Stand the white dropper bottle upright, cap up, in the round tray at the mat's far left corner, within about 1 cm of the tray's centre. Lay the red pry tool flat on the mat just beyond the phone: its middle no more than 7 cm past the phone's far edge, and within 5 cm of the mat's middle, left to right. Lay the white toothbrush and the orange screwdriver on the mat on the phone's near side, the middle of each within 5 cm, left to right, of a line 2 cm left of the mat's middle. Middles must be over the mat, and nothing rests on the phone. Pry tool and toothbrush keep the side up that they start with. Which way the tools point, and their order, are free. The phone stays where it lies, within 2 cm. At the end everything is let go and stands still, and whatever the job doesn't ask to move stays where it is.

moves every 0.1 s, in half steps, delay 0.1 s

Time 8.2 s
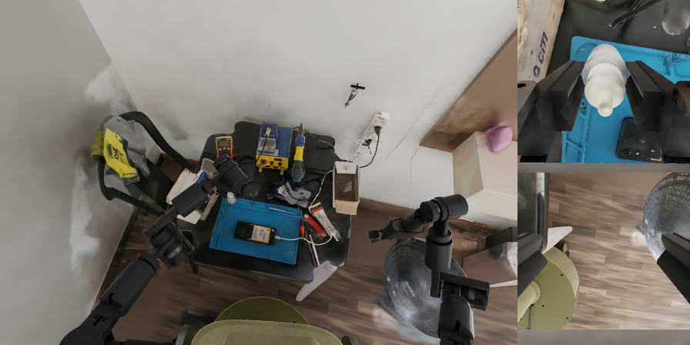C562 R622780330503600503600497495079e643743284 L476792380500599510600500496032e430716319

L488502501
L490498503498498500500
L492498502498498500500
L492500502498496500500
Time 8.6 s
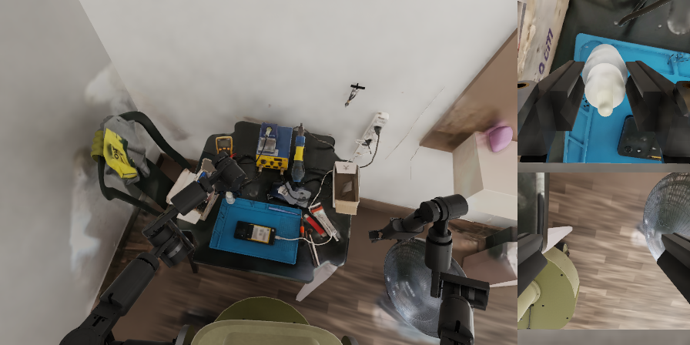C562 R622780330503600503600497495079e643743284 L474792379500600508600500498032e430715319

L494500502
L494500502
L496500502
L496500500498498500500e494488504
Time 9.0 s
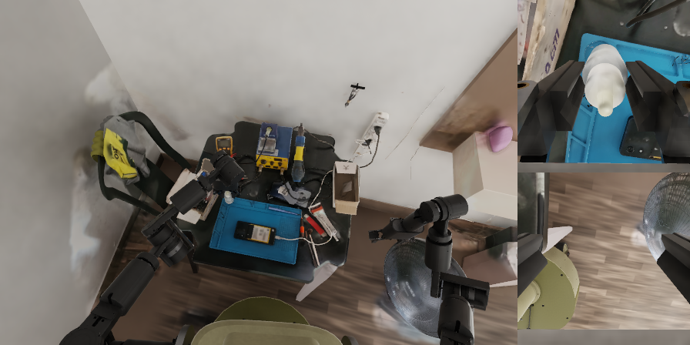C562 R622780330503600503600497495079e643743284 L473792380500600507600500500032e430714319

L494500500e494488504
L494498504
L496500502
L496500502500498500500
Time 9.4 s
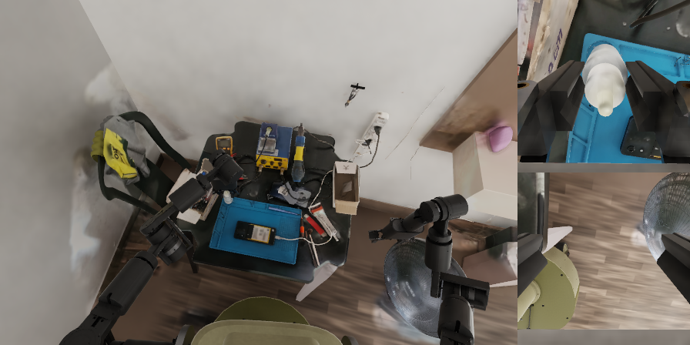C562 R622780330503600503600497495079e643743284 L472792380500600506600500500032e430713320

L494500502
L496500500500498500500
L496500500
L494502502498498500500
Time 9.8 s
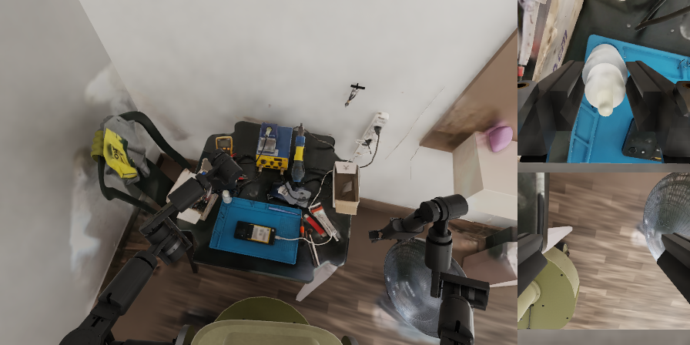C562 R622780330503600503600497495079e643743284 L471792381500600506600500502032e429713320

L494502502
hold
hold
hold
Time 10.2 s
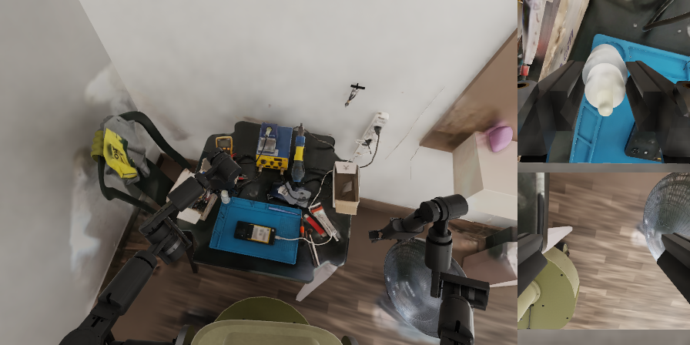C562 R622780330503600503600497495079e643743284 L469793381499600505600501503032e429712320

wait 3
L502502500
L502504500
L502504500
L504504500
L504504500
L504504500
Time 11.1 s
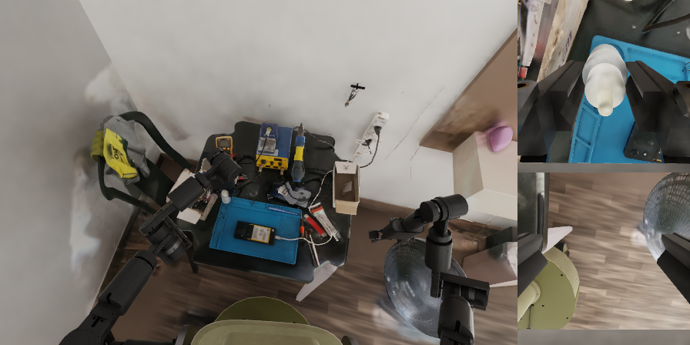C562 R622780330503600503600497495079e643743284 L470793381499600505600500503032e429712320

L502504500
L502504500
L502504500
L502504502
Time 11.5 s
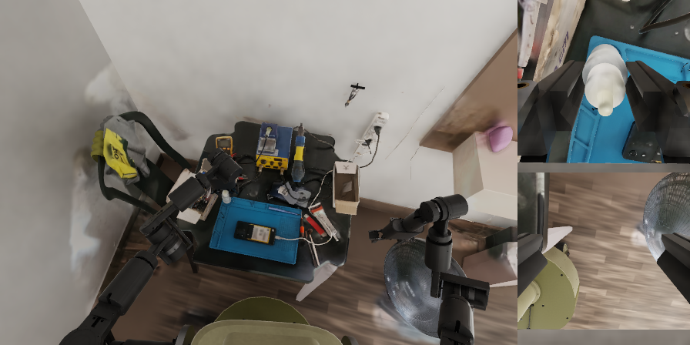C562 R622780330503600503600497495079e643743284 L470794381500600505600500503032e430712320

L502506502
hold
hold
hold
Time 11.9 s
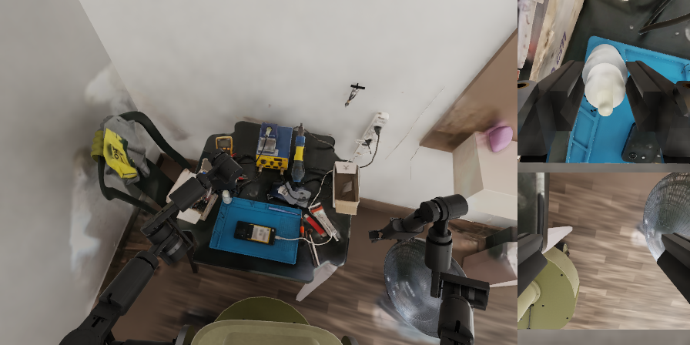C562 R622780330503600503600497495079e643743284 L471795381500600505600500503032e430712320

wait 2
L502504498
L502508496
L500508496
L500508498
L500506500500498500516
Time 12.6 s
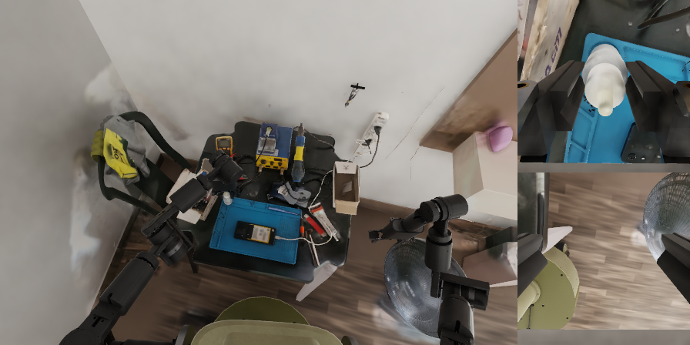C562 R622780330503600503600497495079e643743284 L471796380500600505600500503032e430713319

L500502500500498500516
L500500500500500500512
hold
hold
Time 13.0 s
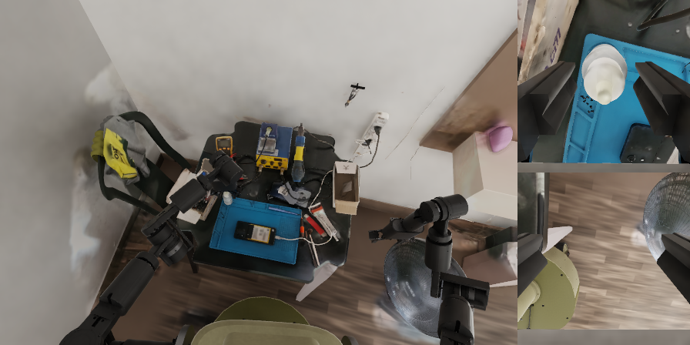C562 R622780330503600503600497495079e643743284 L471796380500600505600500504046e430714319

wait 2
L500490496502500500500
L500482492504500500500
L499480490506500500500
L497482488506500500500
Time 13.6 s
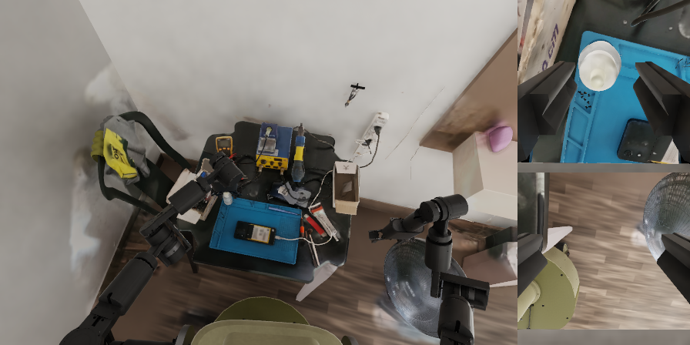C562 R622780330503600503600497495079e643743284 L472794379500600507600499503046e428716319

L497482488506502502500
L499482488506500502500
L499482488506500500500
L497482488506500500500
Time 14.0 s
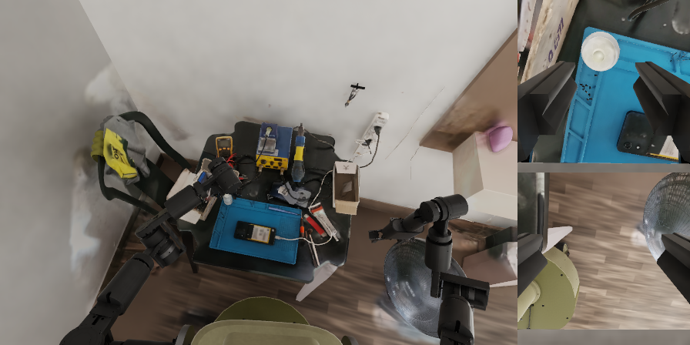C562 R622780330503600503600497495079e643743284 L473790377500599512600499503046e424720319

L497482488506500502500
L499480490
L500478492504500500500
L500478494e500510496
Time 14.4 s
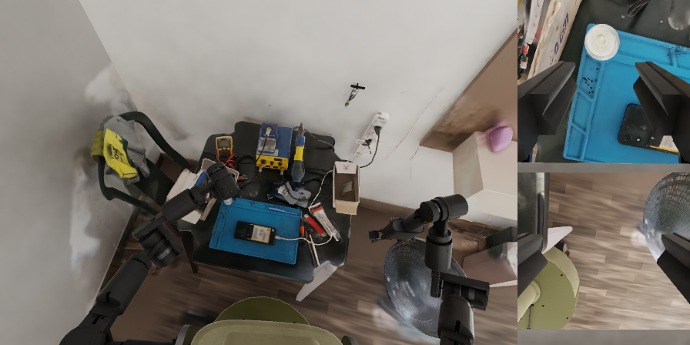C562 R622780330503600503600497495079e643743284 L472786374500599516600500503046e421722319

L500488496e504508496
hold
hold
hold
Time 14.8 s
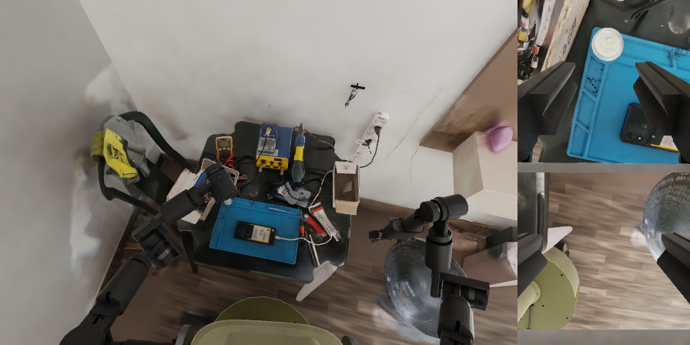C562 R622780330503600503600497495079e642744284 L471783375499598517600500504046e421722318

hold
R476514501500498500500e486508501
R414546501500490498500e448530501
R339576495504478500500e404552499
R289582484508472502500e377558491
R268566471512470507500e369552485
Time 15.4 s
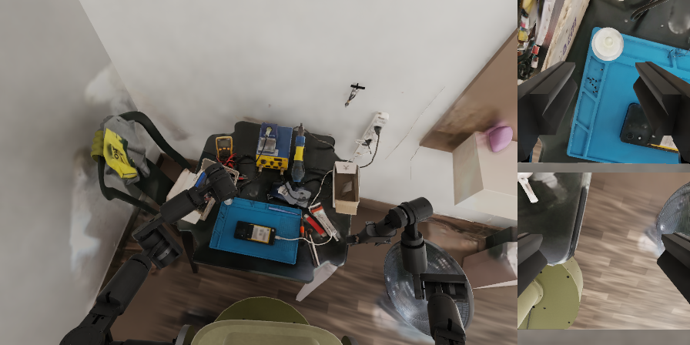C562 R599791329503600505600496505079e630750284 L471783374499599517600500504046e421722318

R290538466515472509500e387538480
R366514473510482507500e429518486
R447502491504494504500e472506494
R490500499
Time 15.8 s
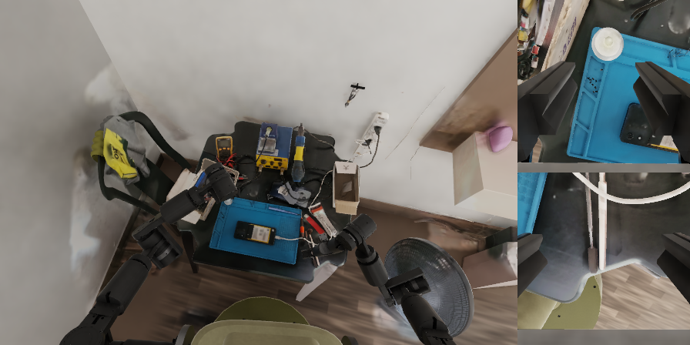C562 R563798323497599514598501521079e610757281 L471783374499599517600500504046e421722318

hold
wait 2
R500508500500500500460
R502516500500500500460
R502518502500500500460
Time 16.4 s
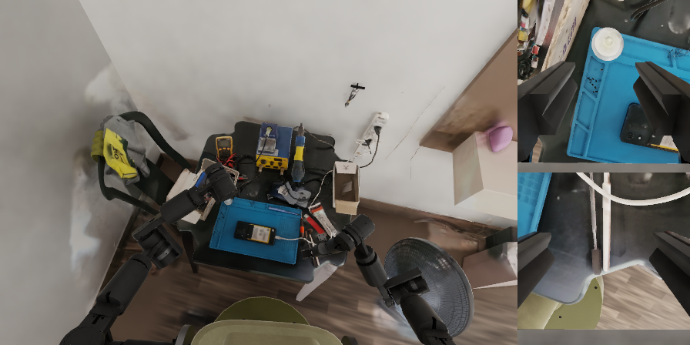C562 R563799323496599514598501520061e610757281 L471783374499599517600500504046e421722318

R502518502500500500467
R502520502500500500487e518500499
R502520502e520498499
R504518502
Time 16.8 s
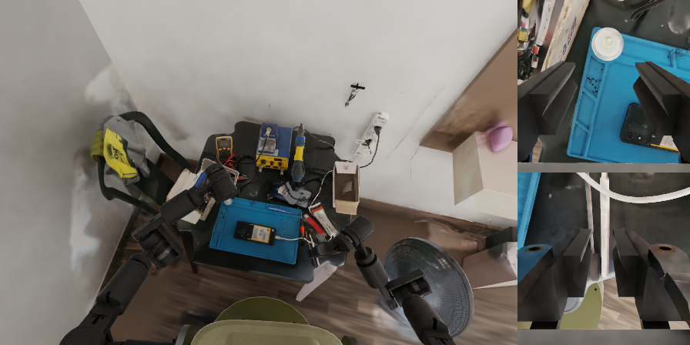C562 R563803324496599514598501520017e612759279 L471783374499599517600500504046e421722318

R502516502
R502518502
R502518500
R502514500
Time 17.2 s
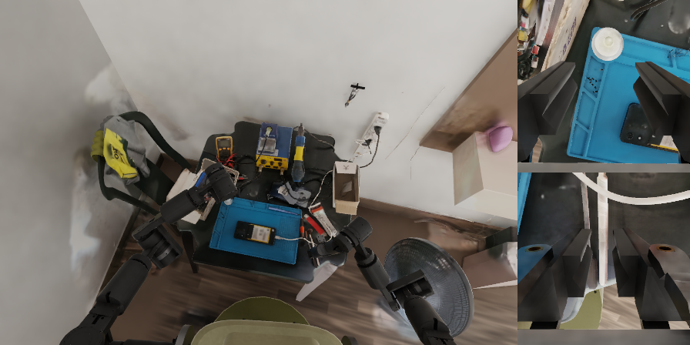C562 R563807324496599514598501520017e614759278 L471783374499599517600500504046e421722318

R500512500e514496503
R500510500e514494505
R500508502
R500504500500500500490
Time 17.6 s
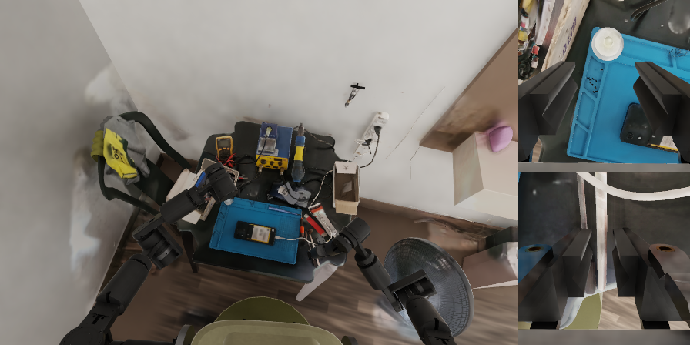C562 R563810324496599514598501520017e616759278 L471783374499599517600500504046e421722318

R500500500500500500490
R500500500500500500494
hold
hold
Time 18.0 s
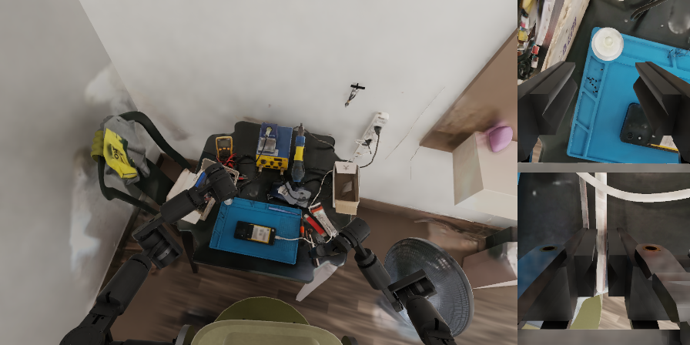C562 R563810324496599514598501520007e616759278 L471783374499599517600500504046e421722318

hold
R502492494500496500500
R503484490500494500500
R507488484500490500500
R509494479500488500500
R509496479500488500500e528492502
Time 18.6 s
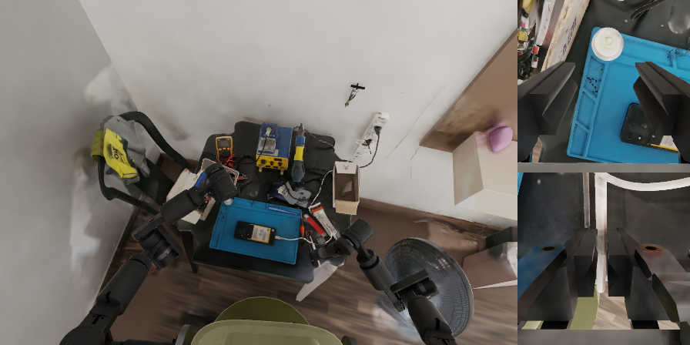C562 R564808322495599514597501525007e618758278 L471783374499599517600500504046e421722318

R507496480500488500500e528488506
R505498488500492500500
R503498488500490500500
R503496486500488500500
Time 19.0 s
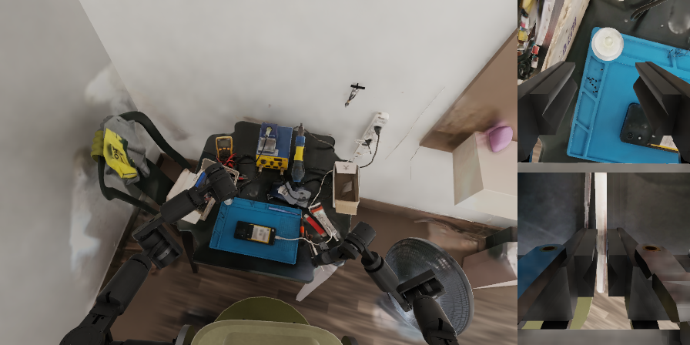C562 R566807318495599513594501533007e623757278 L471783374499599517600500504046e421722318

R503498486500488500500
R501498488500484500500e523486509
R499498488500482500500e525480513
R499496490500484500500
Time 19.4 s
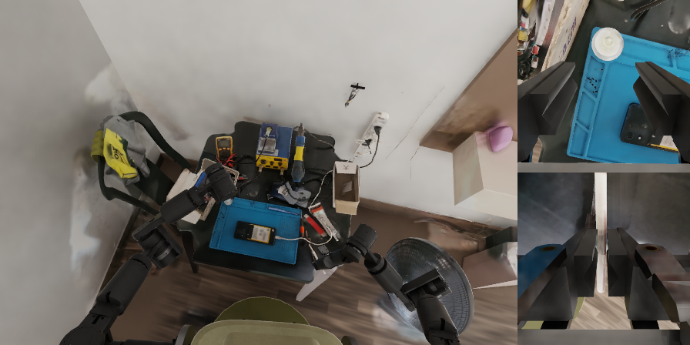C562 R566807315493599512590501543007e626756279 L471783374499599517600500504046e421722318

R500498492500488498500
R498492492500482500500
R493486488500474500500
R495482490500478500500e517474521
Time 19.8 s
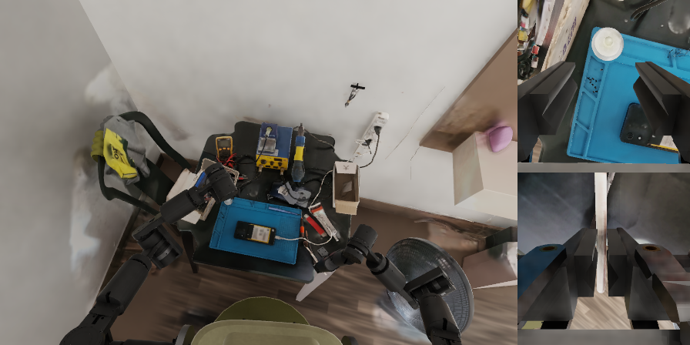C562 R565805313492599511583501555007e628754280 L471783374499599517600500504046e421722318

R496480492500484500500e517472523
R500488496500492500500
hold
hold
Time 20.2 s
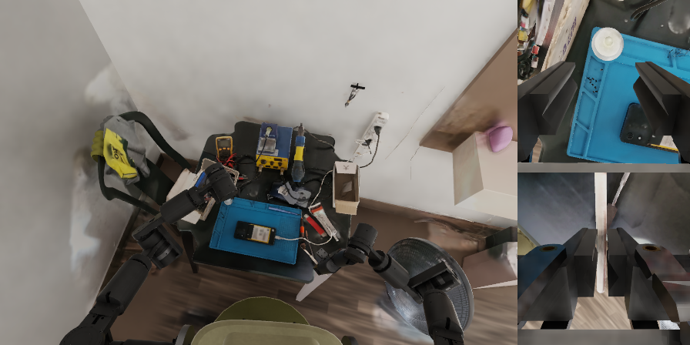C562 R564802312491599510578501563007e630750283 L471783374499599517600500504046e421722318

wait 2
R494500504e494500502
R475502511500492502500e483498511
R451502521498484502500e465494520
R430500530496480504500e448488529
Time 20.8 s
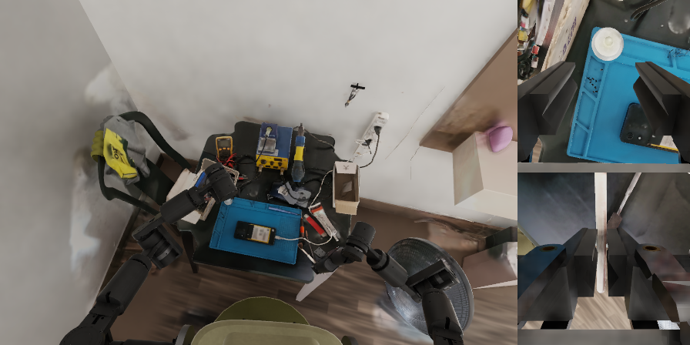C562 R561802313489599510575502566007e628749285 L471783374499599517600500504046e421722318

R414500537496476506500e438484532
R400500538498470504500e426478534
R394500536500466504500e416472535
R394498532500466504500e415468529
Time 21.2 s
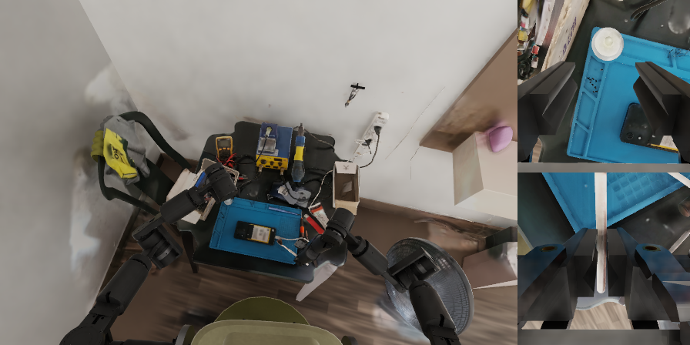C562 R542803321485599505559505580007e614745291 L471783374499599517600500504046e421722318

R396500530502464500500e411462527
R405500523504464498500e415460521
R415500519504468498500e423462514
R427500514504472498500e430462510
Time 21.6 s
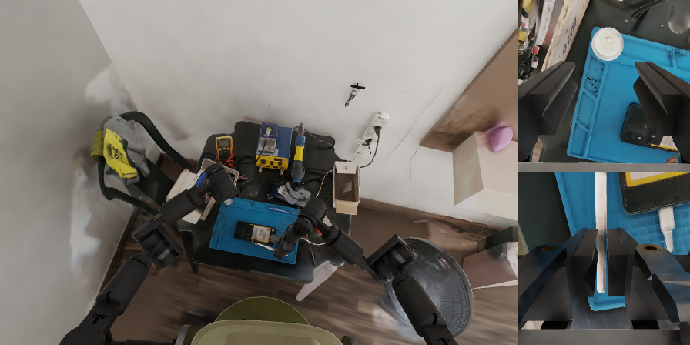C562 R521803326484599502536504593007e597738297 L471783374499599517600500504046e421722318

R442500509504476498500e444468505
R458500508504482498500e458476502
R476500505502490498500e474484501
R490498501e490494501
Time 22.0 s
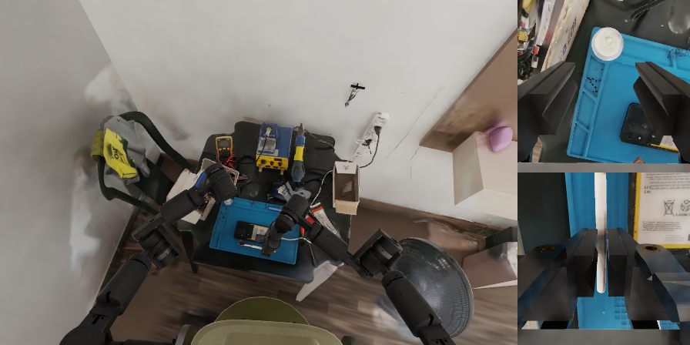C562 R511804328485599502520501598007e586732298 L471783374499599517600500504046e421722318

hold
hold
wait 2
R500512504
R500522506
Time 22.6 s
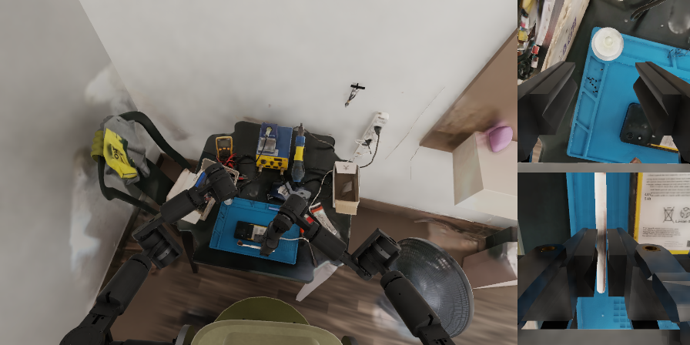C562 R510804329486599502520501598007e585732298 L471783374499599517600500504046e421722318

R500514502
R500512500
R500518500
R500512500
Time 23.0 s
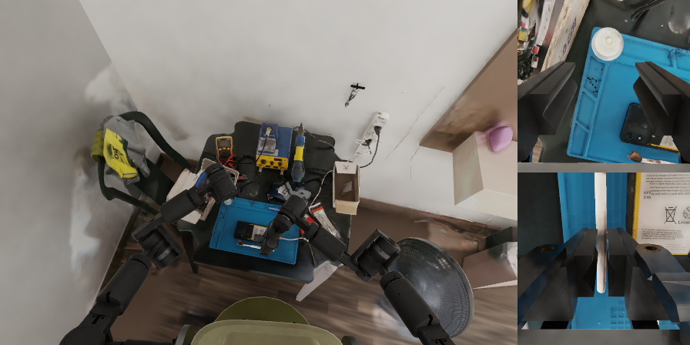C562 R510807329486599502520501598007e585732297 L471783374499599517600500504046e421722318

R500506500
R500506500
R500504500500500500507
R500500500500500500507
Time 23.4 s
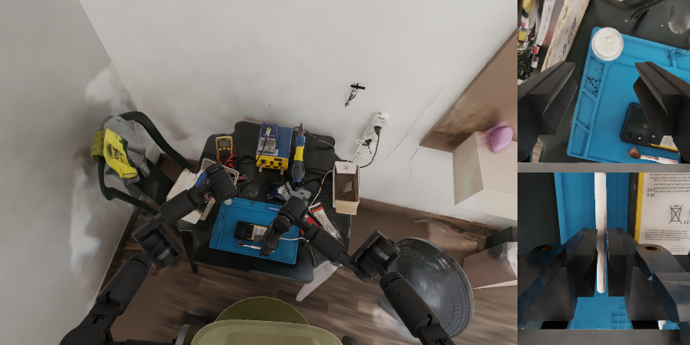C562 R510809329486599502520501598007e585733297 L471783374499599517600500504046e421722318

R500500500500500500506
hold
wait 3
R500488500
R500478500
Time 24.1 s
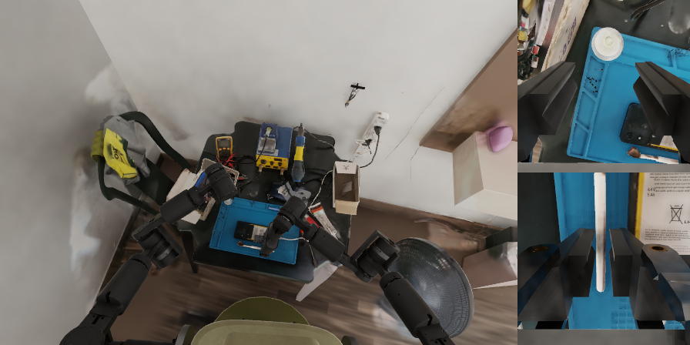C562 R510809329486599502520501598012e585733297 L471783374499599517600500504046e421722318

R500474500
R500472500e505480512
R500472500500500500513e507478514
R500474502500498500513
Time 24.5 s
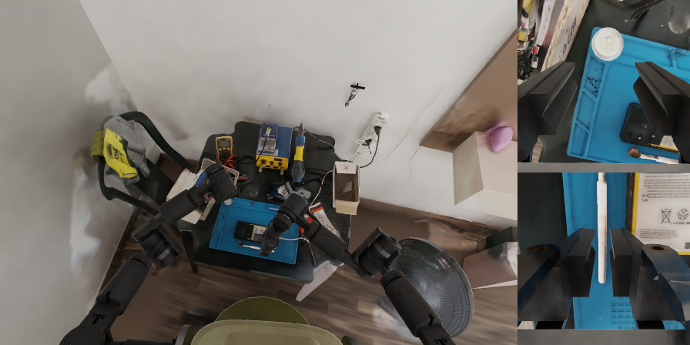C562 R510803329486599502519501598014e585730298 L471783374499599517600500504046e421722318

R500486502500500500510
R500496500
hold
hold
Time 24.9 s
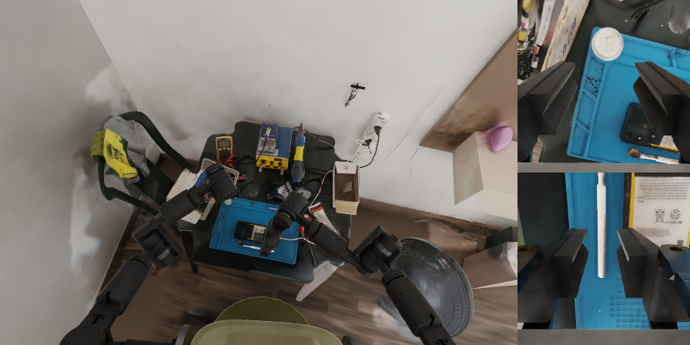C562 R510801329486599502519501598023e585729299 L471783374499599517600500504046e421722318

hold
R500498502500504500500e502504498
R506498506502514502500e506516494
R513498513504528504500e513532489
R525496525504544506500e515542483
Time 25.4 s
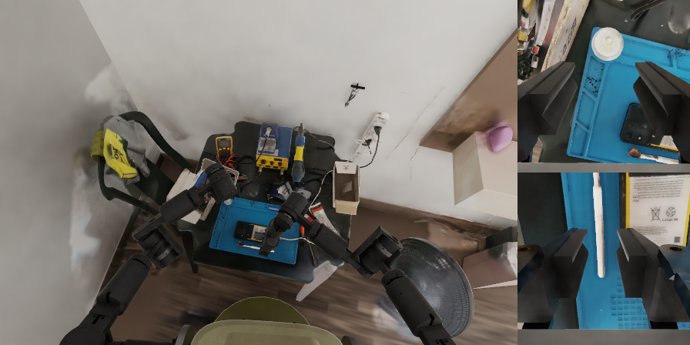C562 R511800330485599505527500596023e586731298 L471783374499599517600500504046e421722318

R538494536506556506500e517552475
R557496545506568508500e518556469
R573496548506576508500e522558467
R593498551508580508500e522556463
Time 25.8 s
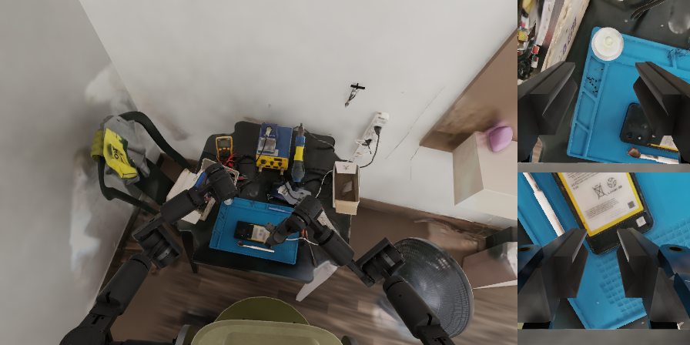C562 R520799339484597516567498574023e589741293 L471783374499599517600500504046e421722318

R607500546508582508500e522554461
R612504536506578506500e520548463
R606504526506568504500e516538467
R585504515504552502500e513528475
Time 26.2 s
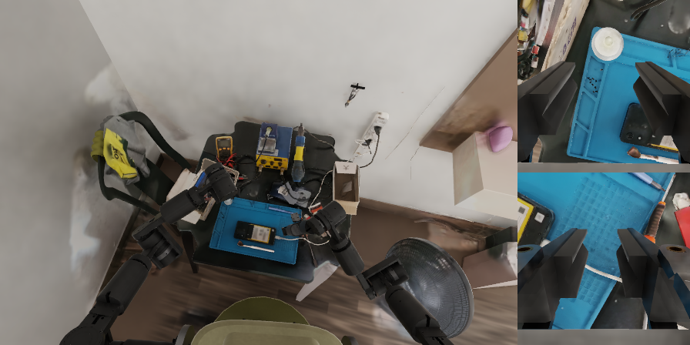C562 R542798348493596529597500524023e594752286 L471783374499599517600500504046e421722318

R552502507502530502500e507516486
R520502503500512500500e502506494
R506502500
hold
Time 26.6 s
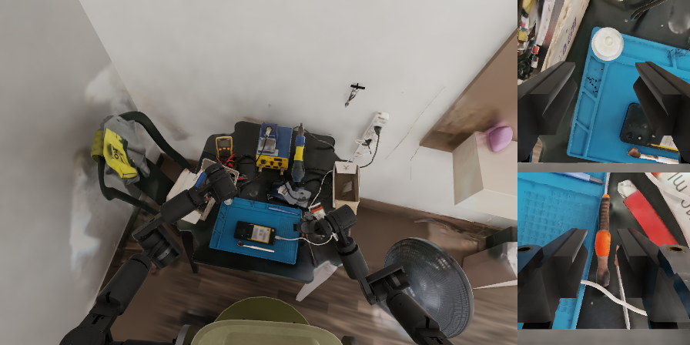C562 R551799350498595531600501505023e595755283 L471783374499599517600500504046e421722318

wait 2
R500510502
R498520504
R498524502
R500526500
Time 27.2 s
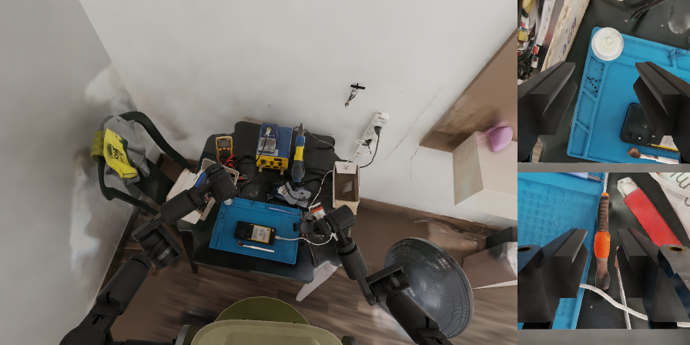C562 R551801350498595531600501505023e595756282 L471783374499599517600500504046e421722318

R502524498
R502524496
R502522498
R502518500
